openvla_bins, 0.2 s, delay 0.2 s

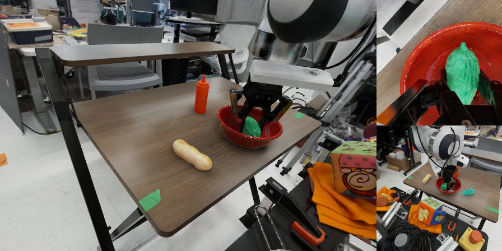R 151 7 512, -12 84 52, -99 -13 -2, 42. Camera 291, 13 -84 -53

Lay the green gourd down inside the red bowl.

128 128 129 128 128 128 8
